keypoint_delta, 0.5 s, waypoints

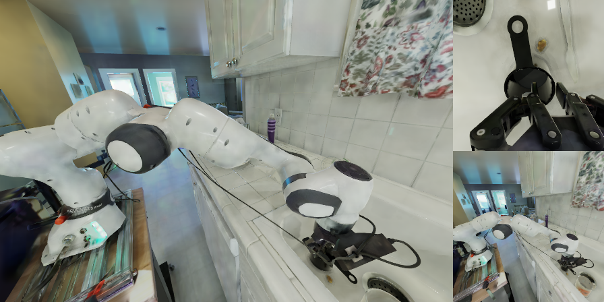R 274 515 316, 4 99 14, -97 7 -23, 32. Camera 585, -3 38 92, 100 7 0

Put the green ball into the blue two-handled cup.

R482329519509502484498498523
